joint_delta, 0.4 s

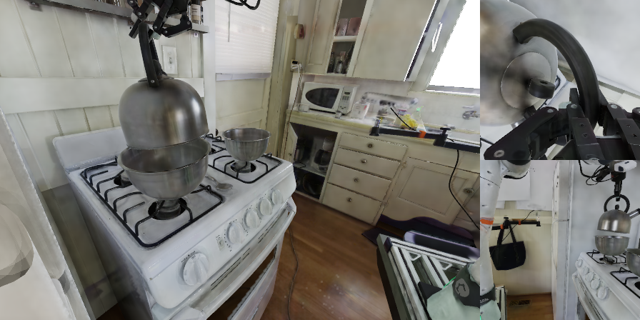R joints 3 14 -6 -75 25 119 47, 754 47 381, 52 33 -79, 65 44 62, 18. Camera 401 392 331, 32 -84 -43, -93 -37 4

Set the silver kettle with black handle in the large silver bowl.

R504499502496498507504482
